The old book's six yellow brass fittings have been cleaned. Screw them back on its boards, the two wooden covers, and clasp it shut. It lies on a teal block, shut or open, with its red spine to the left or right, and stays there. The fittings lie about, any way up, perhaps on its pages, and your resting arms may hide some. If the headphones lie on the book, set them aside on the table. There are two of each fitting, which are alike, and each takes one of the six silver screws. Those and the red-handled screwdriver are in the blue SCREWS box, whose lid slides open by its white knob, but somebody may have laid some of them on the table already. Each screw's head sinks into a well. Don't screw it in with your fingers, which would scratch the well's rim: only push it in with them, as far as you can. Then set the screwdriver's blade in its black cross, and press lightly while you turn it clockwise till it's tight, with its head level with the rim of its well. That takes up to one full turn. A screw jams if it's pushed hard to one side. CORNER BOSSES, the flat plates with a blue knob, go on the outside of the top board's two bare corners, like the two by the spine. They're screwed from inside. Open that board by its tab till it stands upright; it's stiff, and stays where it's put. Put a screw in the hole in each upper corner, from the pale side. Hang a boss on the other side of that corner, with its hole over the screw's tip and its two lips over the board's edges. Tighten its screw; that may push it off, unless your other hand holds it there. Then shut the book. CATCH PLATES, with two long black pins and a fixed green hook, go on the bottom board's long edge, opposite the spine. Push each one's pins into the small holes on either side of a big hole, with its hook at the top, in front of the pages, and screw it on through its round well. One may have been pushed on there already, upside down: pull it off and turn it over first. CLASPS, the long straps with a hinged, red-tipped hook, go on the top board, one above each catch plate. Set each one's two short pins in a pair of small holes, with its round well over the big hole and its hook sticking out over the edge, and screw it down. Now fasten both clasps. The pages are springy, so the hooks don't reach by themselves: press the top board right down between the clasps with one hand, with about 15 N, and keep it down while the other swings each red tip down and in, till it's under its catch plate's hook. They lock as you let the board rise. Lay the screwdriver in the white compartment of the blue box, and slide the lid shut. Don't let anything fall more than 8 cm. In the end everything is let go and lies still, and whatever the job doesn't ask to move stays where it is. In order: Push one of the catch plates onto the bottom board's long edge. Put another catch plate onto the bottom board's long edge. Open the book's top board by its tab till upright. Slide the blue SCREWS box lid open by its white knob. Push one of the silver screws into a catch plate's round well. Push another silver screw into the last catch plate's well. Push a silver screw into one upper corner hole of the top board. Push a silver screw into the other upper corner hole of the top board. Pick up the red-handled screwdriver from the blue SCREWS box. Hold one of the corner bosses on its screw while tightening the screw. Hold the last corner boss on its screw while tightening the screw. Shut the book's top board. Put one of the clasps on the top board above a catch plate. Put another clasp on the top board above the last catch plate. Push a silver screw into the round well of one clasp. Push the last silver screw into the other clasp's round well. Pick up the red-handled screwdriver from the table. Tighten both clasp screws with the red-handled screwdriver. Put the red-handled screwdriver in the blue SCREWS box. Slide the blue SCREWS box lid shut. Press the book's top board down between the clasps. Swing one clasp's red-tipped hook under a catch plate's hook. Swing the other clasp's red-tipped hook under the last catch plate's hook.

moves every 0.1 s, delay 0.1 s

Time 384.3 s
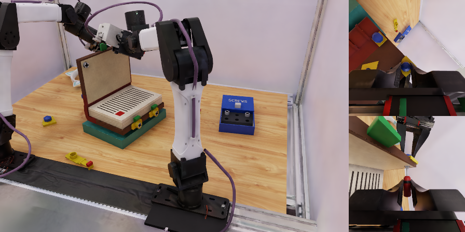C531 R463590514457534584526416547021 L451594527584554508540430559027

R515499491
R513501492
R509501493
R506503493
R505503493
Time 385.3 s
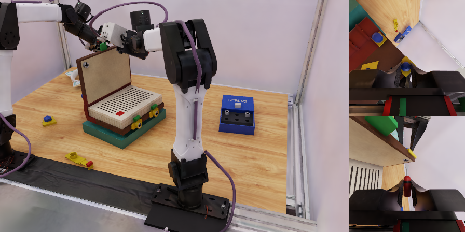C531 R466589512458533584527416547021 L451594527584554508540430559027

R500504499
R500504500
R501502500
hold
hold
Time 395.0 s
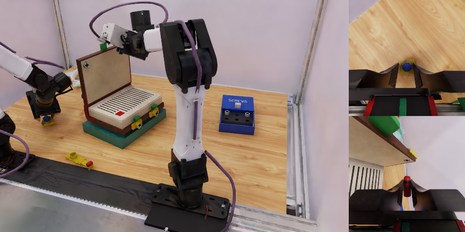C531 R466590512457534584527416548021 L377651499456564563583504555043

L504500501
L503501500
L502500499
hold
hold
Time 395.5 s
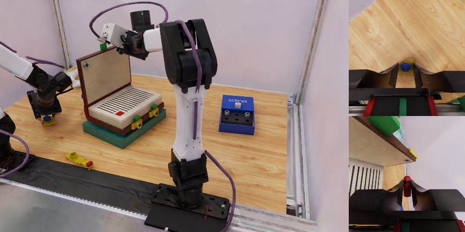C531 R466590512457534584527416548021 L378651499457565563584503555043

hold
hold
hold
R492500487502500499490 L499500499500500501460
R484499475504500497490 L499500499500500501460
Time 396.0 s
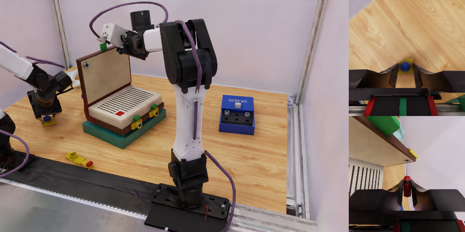C531 R466590512457534584527416548021 L379651499458565563584502554031

R479499465505499496490 L498500499500500501469
R477497455506499496490 L498489500501500501474
R482493453508501497490 L499477502502499500474
R489493460508503497490 L501470503502500500474
R490496460508504497490 L505465505504502494490
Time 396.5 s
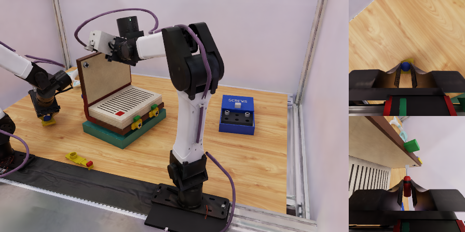C531 R457590498457532584522413544021 L379648499458566562584502554027

R490499460508504498490 L506467502503505490490
R492501462507504498490 L505473499502507489490
R490500460507504499490 L506474499501508488490
R490498460508505499490 L509474501501509487490
R492500463507506500490 L510476501501509487490
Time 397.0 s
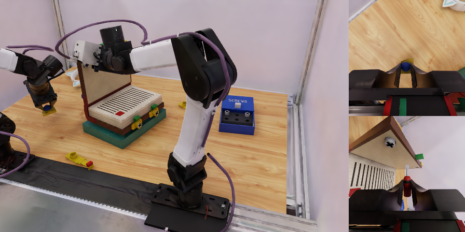C531 R450590483458527587519409537021 L382638499473570566587487549027

R491502462507506500490 L512475502502510486490
R492502463507507500490 L513475502502511485490
R493502465507507501490 L513477502502511486490
R494503481505505500490 L515473503502512484490
R499503499503506500490 L517470503503514481490
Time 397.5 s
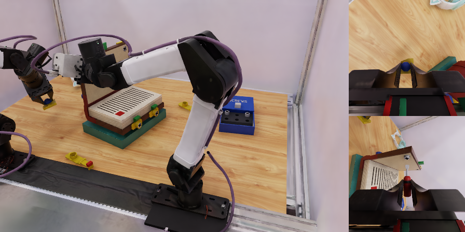C531 R441590469458521588517406530021 L385631498493574567587472540027

R502504506501505500490 L519468503503515479490
R503506506500504499490 L521466503504516477490
R504500503 L524466502505518477490
R504495501501502501490 L525466502505519476490
R504495501501502501490 L526466503506519476490
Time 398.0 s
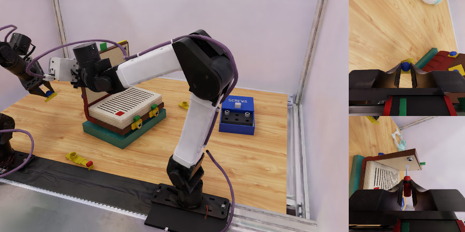C531 R441592471460522589516406530021 L388623498520573566581450531027

R504496501501502501490 L527465504506520475490
R504496501 L527464504507520475490
R503497500 L526463504508519475490
R502497500 L526462503508519474490
R501497499 L526461503509518474490
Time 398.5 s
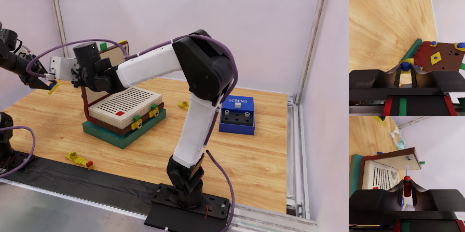C531 R442592471462521590517406529021 L394616497547564560568430521027

R500497499 L526463502509518473490
R500497499 L526466500508517473490
R500497499 L525466499508517473490
R500498499 L524467498507516473490
L525469495506517472490
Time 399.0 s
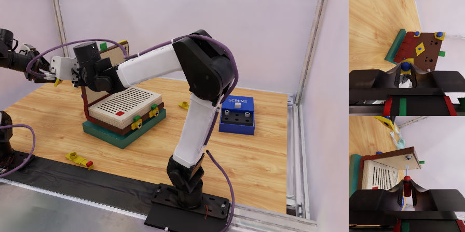C531 R442592471462521590517406529021 L402607496573546551547412511027

L526470492505517472490
L526467491506517472490
L524466491507516474490
L519471492507513480490
L516473493507511483490
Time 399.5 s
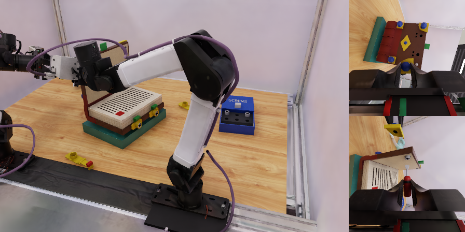C531 R442591471462520590518406529021 L409600495590521539519402507027

L514475493507509485490
L514478493506509486490
L512481493506508488490
L509482494506506490490
L508486492507504494490
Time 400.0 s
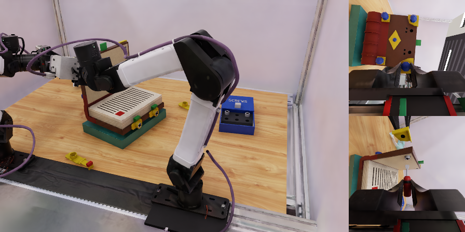C531 R442591471462520590518406529021 L414594494595504530502400506027

L509490491507502496490
L510494490506501498490
L509496491506500499490
L506496494506499499490
L503498498505498499490
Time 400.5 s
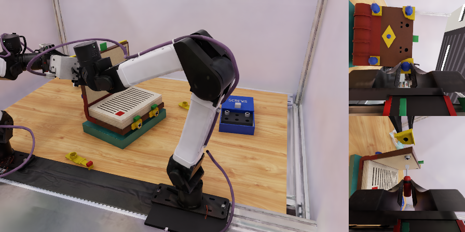C531 R442591471462520590518406529021 L417591491597501526500400503027

L501500500504497499490
L501500500504497499490
L501499500504497499490
L501498500504498499490
L501498500504498499490
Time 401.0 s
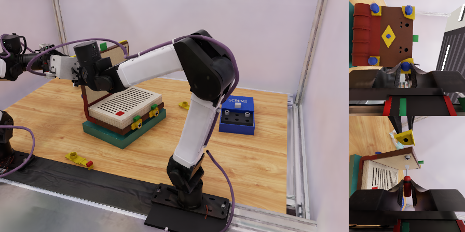C531 R442591471462520590518406529021 L417592491596500527500400502027

L501498500504499500490
L501498500504498499490
L501498500505497499490
L501499500504498499490
L500499501503498500490
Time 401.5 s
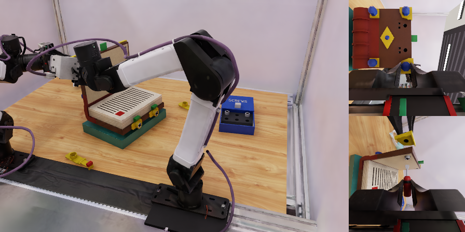C531 R442591471462520590518406529021 L418592490595498530499400497027

hold
hold
hold
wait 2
R499506498502500497490 L503500501497503501490
R499511495503500495490 L505499502495505501490
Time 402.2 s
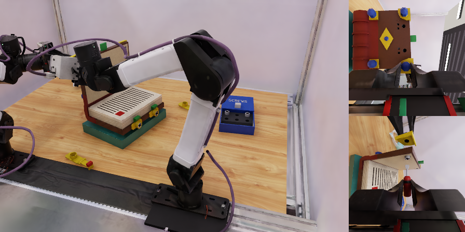C531 R442591471462520590518406528021 L418591491595497531498400495027

R499512496505500493490 L507497504496504501490
R500511498506500492490 L508493506498503500490
R500507501507501492490 L508493502
R501504502508501492490 L508496500
R501504501508502492490 L506496501
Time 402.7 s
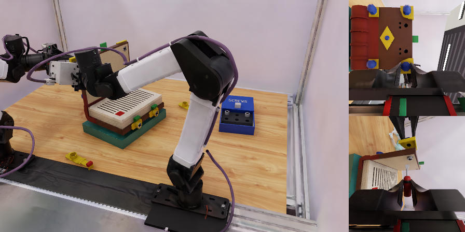C531 R442593470461516591514404523021 L420592491596499527499400499027

R501504501507501492490 L503496502
R500504501507501492490 L501496503
R500504501507501492490 L501496502
R500502503506502493490 L501496502
R500501504505503495490 L501496502
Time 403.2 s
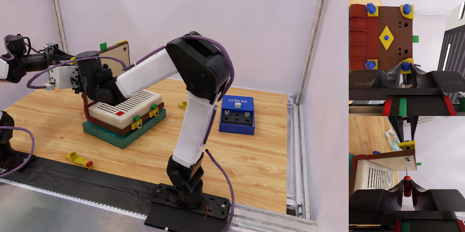C531 R441592471462511592509402515021 L421592491596499528499400499027

R500498505504503497490 L501496501
R500497506503503498490 L500497501
R500497505502503498490 L500496501
R500498505502502498490 L500496501
R498497504502502498490 L500496501
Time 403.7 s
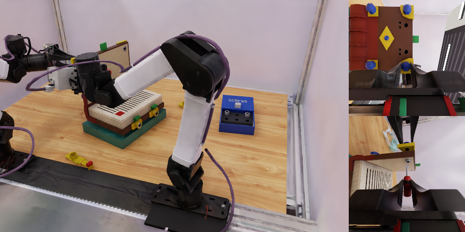C531 R440592472462509592509401513021 L421592491596499528499400499027

R497497505 L500497501
R495497504501501498490
R496496504
R497494503
R498496503
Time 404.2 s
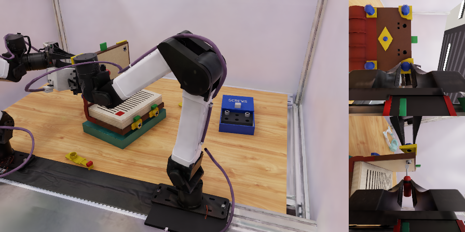C531 R439592472462508592509401512021 L421591491596498528499400498027

R499498503
R499498503
R499498502
hold
hold
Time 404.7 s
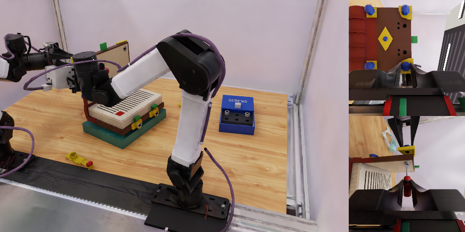C531 R438591473462508592508401511021 L421591491596498528499400498027

R502502500
R501503500
R501502500
hold
hold
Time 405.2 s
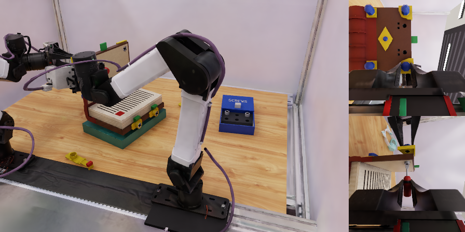C531 R439591473463508593507401512021 L421591491596498528499400498027

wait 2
L501500499
L504499497
L505499495
L504499495
L502499498
hold
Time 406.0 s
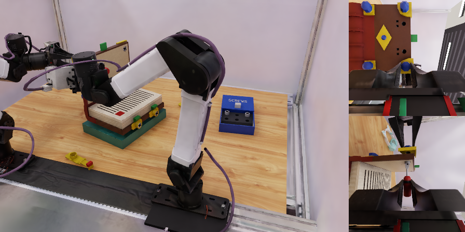C531 R439591473463509593507401512021 L422590490596498526498400497027

L501502500
L501502500
L501502500
L500502499
L500502500
